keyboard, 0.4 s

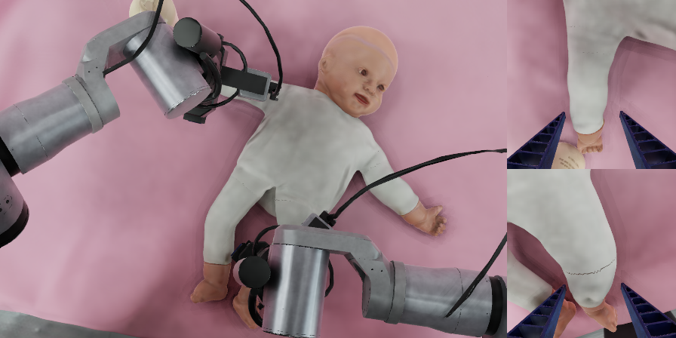R 22 1001 -7, -6 100 5, 75 8 -66, 74. L -61 1000 313, 23 95 20, -22 25 -94, 73. Camera 1034, 0 99 17, 100 0 0

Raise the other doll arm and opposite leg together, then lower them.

R> d26 r52 w9 k1 e11 j4 z2 L> a2 r50 s34 k3 q11 l1
